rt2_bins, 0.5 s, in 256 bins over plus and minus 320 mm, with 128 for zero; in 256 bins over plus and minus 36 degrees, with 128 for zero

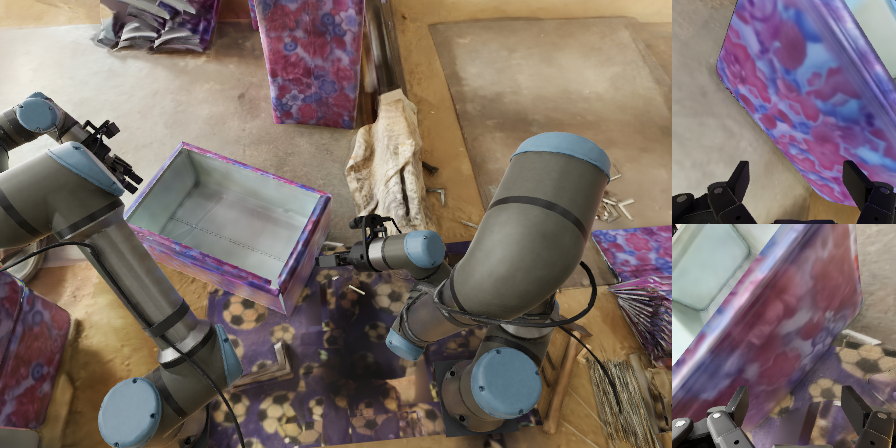R 340 -36 127, 32 63 -71, 33 -77 -54, 87. L 605 492 129, -37 -61 -70, -77 -22 59, 88. Camera -84 -31 1069, 49 -3 -87, -7 -100 -1

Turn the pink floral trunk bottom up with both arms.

0 129 130 125 128 128 128 116 127 125 125 128 128 128 116
